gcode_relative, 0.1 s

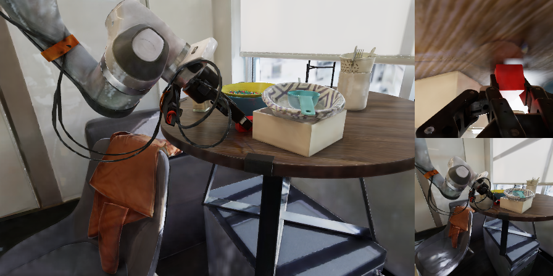R 570 -352 19, 52 -48 -71, 68 73 0, 29. Camera 70 -618 209, 74 56 -37, 59 -81 -5

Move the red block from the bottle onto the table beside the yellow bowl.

G91 G1 X0.0 Y0.0 Z0.0 A0.0 B0.0 C0.0 S41.0
